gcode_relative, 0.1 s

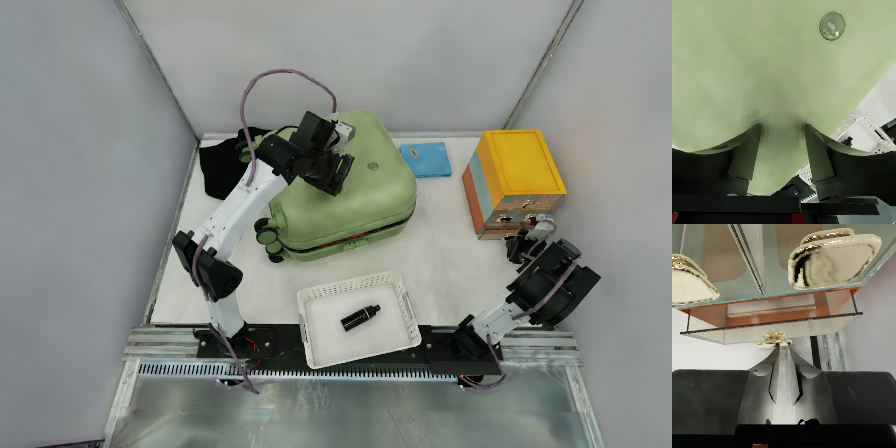R 299 -501 27, 89 -3 -45, -6 -100 -5, 10. L 348 44 274, 50 -36 -79, -56 -83 2, 58. Camera -161 2 956, 49 3 -87, 1 -100 -3

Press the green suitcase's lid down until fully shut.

T1 G91 G1 X1.6 Y0.6 Z-1.9 A0.0 B0.0 C0.0 S9.6
T2 G91 G1 X-0.1 Y-0.2 Z0.4 A0.0 B0.0 C0.0 S57.7
